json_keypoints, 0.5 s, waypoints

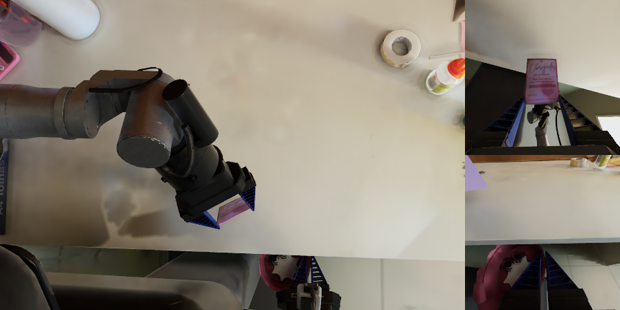R 26 -242 -48, 85 1 -53, 1 -100 0, 11. L 121 -103 107, -48 -26 -84, 48 -88 0, 70. Camera 176 -210 842, 7 15 -99, 1 -99 -15
{"right": {"points": [-76.0, -243.1, 16.1, 25.5, -226.7, -47.8, 25.6, -258.1, -47.9]}, "left": {"points": [178.8, -71.4, 207.7, 143.1, -142.3, 107.2, 99.8, -63.9, 107.2]}}

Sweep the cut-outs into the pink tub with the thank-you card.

{"right": {"points": [-76.3, -242.8, 16.1, 25.2, -232.2, -47.7, 25.3, -252.2, -47.7]}, "left": {"points": [242.0, -35.3, 214.4, 202.7, -86.1, 110.1, 178.3, -42.8, 110.0]}}
